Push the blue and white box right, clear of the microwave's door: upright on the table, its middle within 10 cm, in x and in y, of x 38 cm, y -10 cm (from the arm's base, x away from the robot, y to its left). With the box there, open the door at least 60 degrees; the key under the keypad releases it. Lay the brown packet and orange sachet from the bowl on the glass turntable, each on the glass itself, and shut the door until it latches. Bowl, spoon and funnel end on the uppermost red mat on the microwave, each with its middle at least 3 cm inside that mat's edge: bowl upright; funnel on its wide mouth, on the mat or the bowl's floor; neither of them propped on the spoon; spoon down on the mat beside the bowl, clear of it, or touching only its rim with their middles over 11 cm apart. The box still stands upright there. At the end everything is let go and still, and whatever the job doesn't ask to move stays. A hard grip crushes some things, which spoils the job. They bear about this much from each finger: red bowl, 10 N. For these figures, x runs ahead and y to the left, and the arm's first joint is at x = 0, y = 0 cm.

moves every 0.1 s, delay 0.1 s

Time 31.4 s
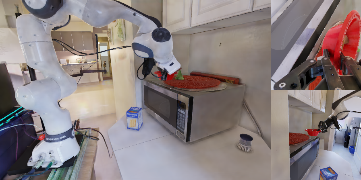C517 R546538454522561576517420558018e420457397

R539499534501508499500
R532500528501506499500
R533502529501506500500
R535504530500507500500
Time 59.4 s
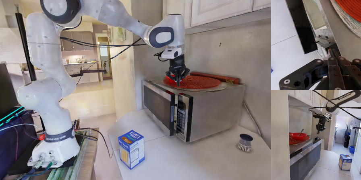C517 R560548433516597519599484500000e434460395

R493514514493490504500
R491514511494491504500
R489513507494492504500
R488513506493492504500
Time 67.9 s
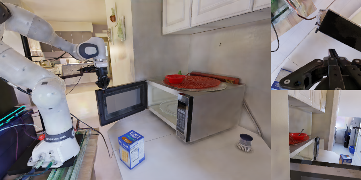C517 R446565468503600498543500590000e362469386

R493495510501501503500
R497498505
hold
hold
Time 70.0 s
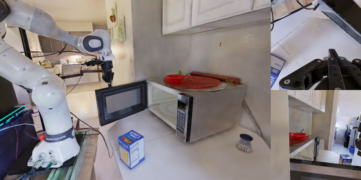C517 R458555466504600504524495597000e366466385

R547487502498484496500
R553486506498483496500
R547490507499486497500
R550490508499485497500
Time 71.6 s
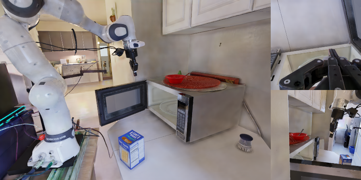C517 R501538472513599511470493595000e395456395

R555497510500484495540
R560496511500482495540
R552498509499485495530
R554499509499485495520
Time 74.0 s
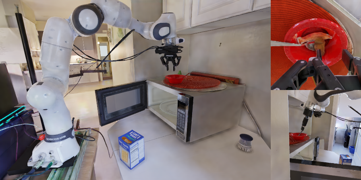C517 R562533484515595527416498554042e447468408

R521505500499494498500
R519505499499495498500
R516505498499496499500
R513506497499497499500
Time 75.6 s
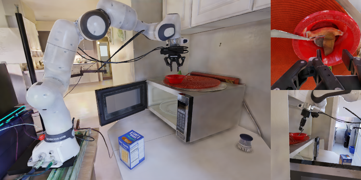C517 R569535485515595527413500549042e453472409

R498500499
R498500499
R498500499
R498500499
R498513503500502500500
R499524506
R499531508500504500500
R501526509501504499500
R504524510501504498500
R505520509501503498500
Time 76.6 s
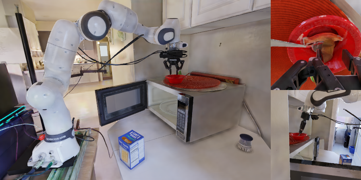C517 R568541486514596526413499550042e454473409

R506519508501503498500
R506517508501502498500
R506516508501502498500
R506513507501502498500
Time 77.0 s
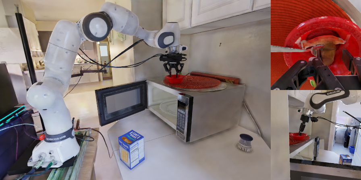C517 R568546487514596526413499550042e455473410

R506512507501502498500
R506512507501502498500
R505512507501503498500
R505511507501503498500
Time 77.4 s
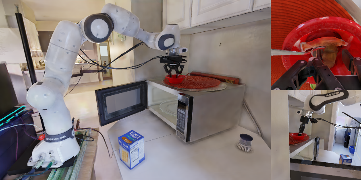C517 R569549488514596526413499550042e456474410

R504509506501502498500
R504506505501502498500
R504504504501502498500
R504504504501502498500
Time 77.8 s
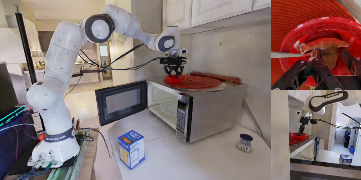C517 R569550488514596526414499550042e456475411

R504504504501502498500
R503504504
R502503503500502499460
R501501501500501499460
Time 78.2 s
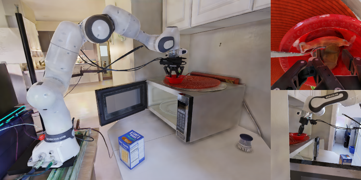C517 R569551489516595526414500551041e456475411

R501500500500501500461
R501499498500500500471
R500499498500500500481
R500499499500500500484
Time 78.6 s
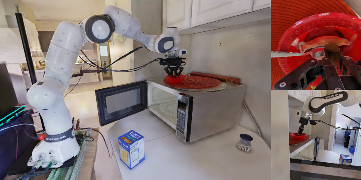C517 R570551489516595526415500552016e456475411

R500499499500500500484
R499499499500500500484
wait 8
R499499500500500500519
R499499500500500500519
R499499500500499500519
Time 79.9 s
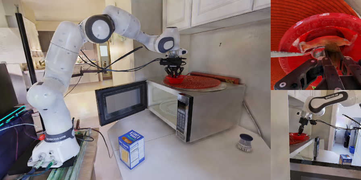C517 R570551489517595526415500552020e456475411

R499500500500500500511
hold
R499502500
R499503500
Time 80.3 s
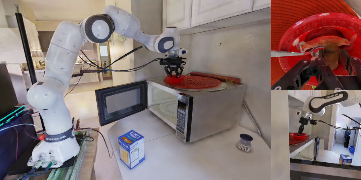C517 R570551489517595526415501552035e456475411

R500503501
R500502501
hold
hold
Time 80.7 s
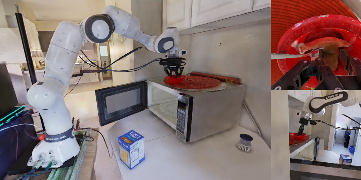C517 R569552489516595526415500552035e456475411

hold
R502500500500500500465
R501500500500500500465
R501500500500500500468
R501500501500500500478
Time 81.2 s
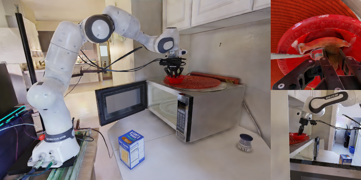C517 R570552489516595526415500552020e456475411

R501500501500500500483
R501500501500500500483
R501500500500500500483
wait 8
R500483499
R499466498
R498450496
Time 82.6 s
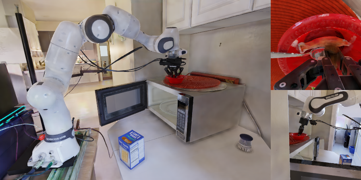C517 R570550489517595526415501552017e456475411

R495440494
R494454495
R494473497
R495491498
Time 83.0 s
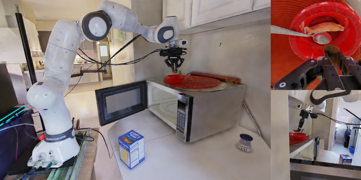C517 R570535488519595526415502552016e454473410

R496501499500500503490
R497503499500500503490
R497503500500500503490
R498502500
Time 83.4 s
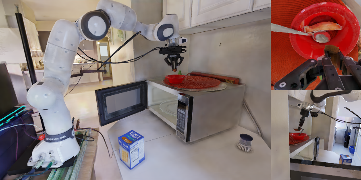C517 R569534488518595526415502552017e453472410

hold
hold
R502499502
R502499502
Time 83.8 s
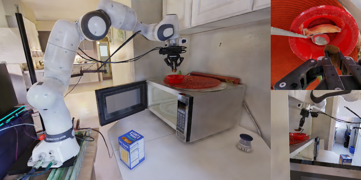C517 R569535487517595525415501552016e453472410

R501499502
R500499502
hold
hold
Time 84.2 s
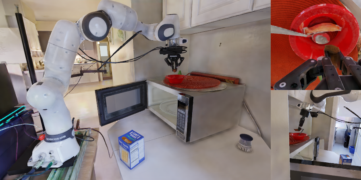C517 R569534488516595526415500552016e454473410

hold
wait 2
R492502496502507497490
R485504492503514493490
R477506488504520489490
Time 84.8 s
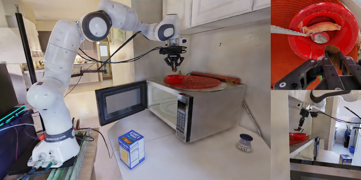C517 R569534488517595527416500554016e453472410

R467507481504523487490
R460507475503525486490
R457506471502525485490
R457507469501525485490
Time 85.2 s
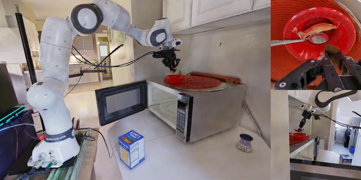C517 R566536488532590528430502572016e443466408

R457507470502525485490
R458507471503525485490
R458506473504524485490
R458506475504523485490
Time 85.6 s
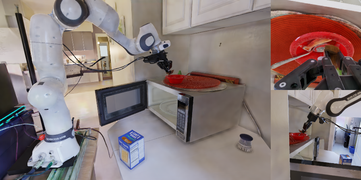C517 R558538483550585519453508588016e431460405

R459505476505523485490
R460506479505523486490
R461507482506522486490
R463508485506522486490
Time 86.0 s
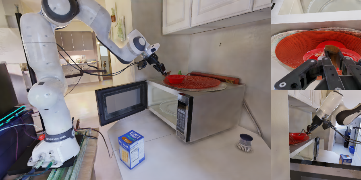C517 R550540478564576508478509597016e423458403

R466510483505522486490
R469512483504523486490
R472513484504523486490
R474523487503513488490
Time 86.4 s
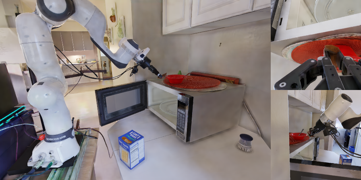C517 R543544475573568495504503600016e418457403

R475533491502503490490
R477539491500496492490
R482546494499493494490
R486551501499491495490
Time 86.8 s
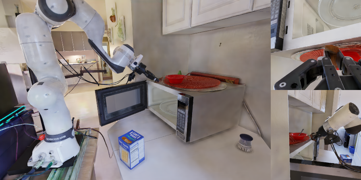C517 R538551474580559491512500599016e418457404

R490555507500489496490
R491546508500490498490
R493547508499490499490
R495547509499490498490
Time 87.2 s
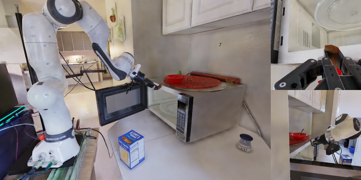C517 R538563475584555497505499600016e424458406

R496550511499489497490
R496543510499491498490
R501544511498491499490
R508543513498490498490
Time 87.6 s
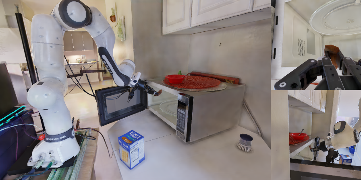C517 R538575476585552502498499600016e433461408

R513546515499489498490
R510541512499491499490
R516541510499493501490
R522539510499495501490
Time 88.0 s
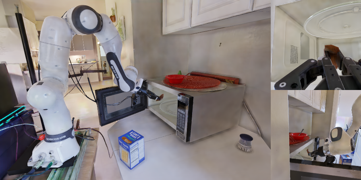C517 R543584479587549507492499600016e443466411

R528538510499495501490
R522533509499496502490
R524533508499496502490
R528532509498496502490
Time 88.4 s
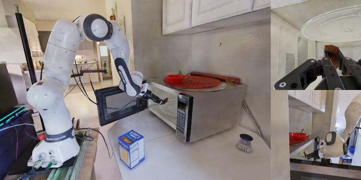C517 R551592481587549508492499600016e453473412

R533531509498495502490
R526527508498495502490
R526529508497495502490
R524529509496494503490
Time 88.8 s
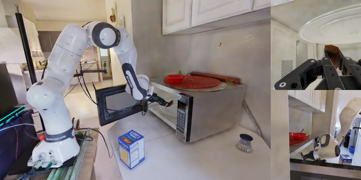C517 R562598482588548507493497600016e461480414

R523528510496494503490
R521527510496493503490
R512523510497493503490
R508522509497493503490
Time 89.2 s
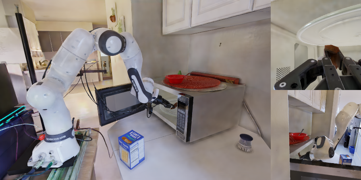C517 R571602482588547506494498600016e467487415

R505520508497493504490
R503518508496492504490
R502517508496492504490
R500516507496492503490
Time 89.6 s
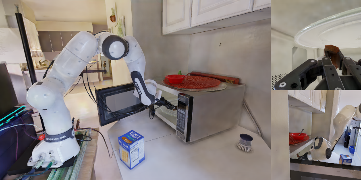C517 R575605483588548506494497600016e470491415

R499516507496493503490
R499516507497493503490
R498515507497493503490
R496513507496493503490
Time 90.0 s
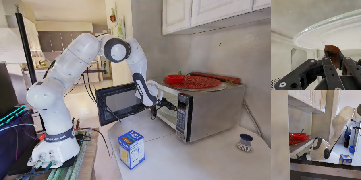C517 R578607484588547506494497600016e472494415

R493512506496493503490
R491510506496492503524
R490510506496492503524
R490509506496493503524
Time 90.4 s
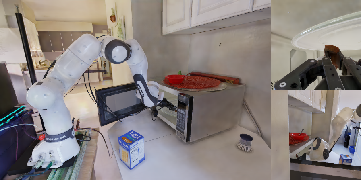C517 R579608484588548507494498600021e472495416

R492508504497494503514
R494505503498496502505
R496502502
R498500501
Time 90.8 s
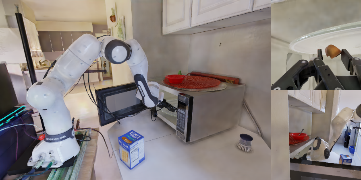C517 R577610485586550510488500599039e472495416

hold
hold
hold
hold
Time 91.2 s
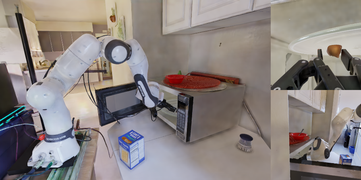C517 R577611485586550511487501599039e472494415

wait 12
R485480498
R470462496
R457457494
R448458491
R444465488
